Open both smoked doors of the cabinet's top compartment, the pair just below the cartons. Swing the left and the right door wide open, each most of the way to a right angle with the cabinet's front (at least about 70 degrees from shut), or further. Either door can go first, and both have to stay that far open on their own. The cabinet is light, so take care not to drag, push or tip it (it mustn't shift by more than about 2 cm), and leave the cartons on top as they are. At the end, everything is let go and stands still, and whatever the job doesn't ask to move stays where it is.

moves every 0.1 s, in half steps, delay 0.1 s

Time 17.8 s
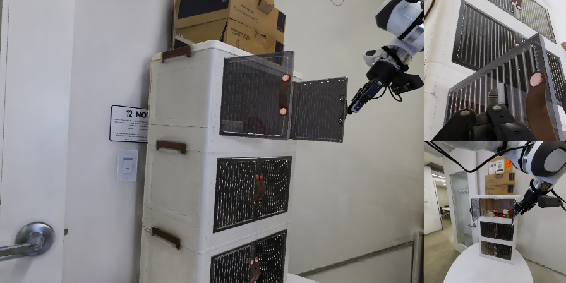C501 R609478480443582506489500401057e632426358

R583472468500500500531
R583468463503498501528
R576468463503496501522
R546480468504494500514
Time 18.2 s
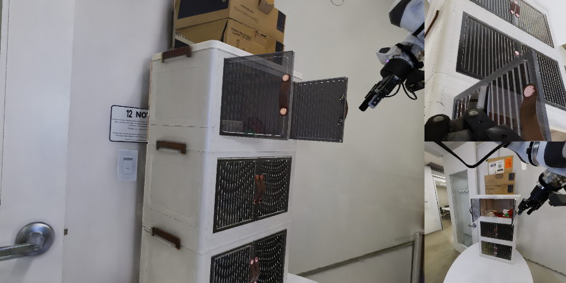C501 R621474478443582507486499401083e635426357

R522492474503494498505
R506502478503494498500
R500506479502494499500
R498506480502494499500
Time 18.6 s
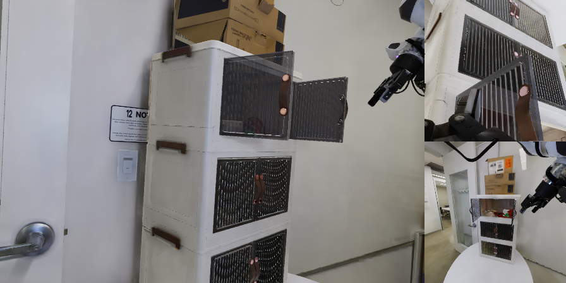C501 R624472477443582508486499401088e637424356

R498504480502494499500
R499504482
R498500485
R499500491
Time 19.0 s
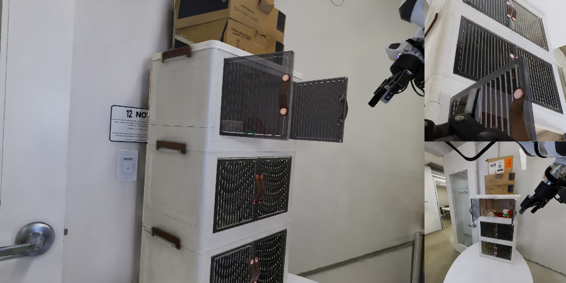C501 R624473475443582506489500401088e637424355

hold
R500502504
R501504509
R502504511
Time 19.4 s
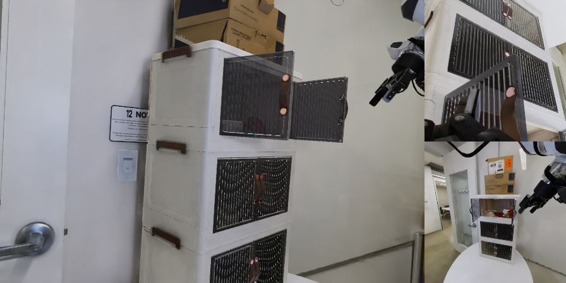C501 R623473473442582506489500401088e637422353

R501502509
R501500506
R501500506
R502500503
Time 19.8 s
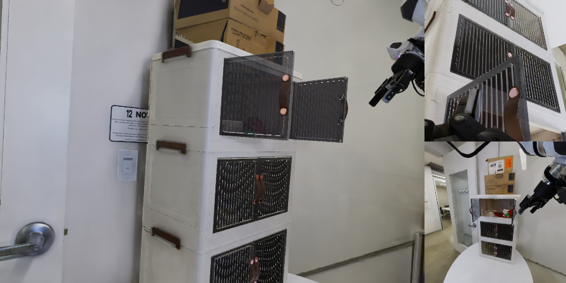C501 R623473474443582507489500401088e637422354

R502500503
hold
hold
hold
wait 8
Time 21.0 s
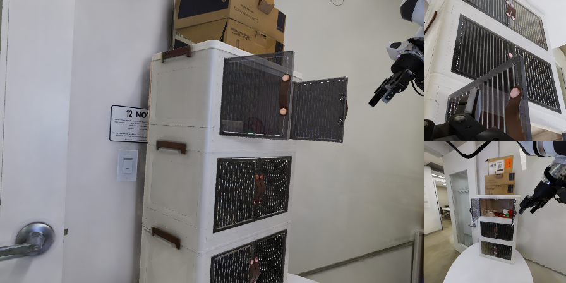C501 R623473474443582507489501401088e637423354

done
